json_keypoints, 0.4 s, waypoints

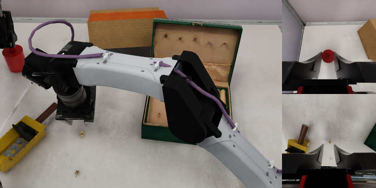R 248 155 57, 43 5 -90, 3 -100 -4, 37. L 510 396 120, 92 -2 -40, -3 -100 0, 39. Camera -246 -5 699, 67 0 -74, 1 -100 1
{"right": {"points": [195.7, 149.4, 164.5, 246.9, 183.6, 57.7, 248.5, 126.7, 55.4]}, "left": {"points": [399.6, 398.6, 168.1, 508.9, 366.1, 120.4, 510.5, 425.4, 120.5]}}

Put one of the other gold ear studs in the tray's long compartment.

{"right": {"points": [189.6, 148.3, 155.6, 239.3, 178.9, 46.8, 241.4, 121.0, 46.9]}, "left": {"points": [399.6, 398.7, 168.2, 509.0, 365.6, 120.6, 510.6, 425.9, 120.8]}}
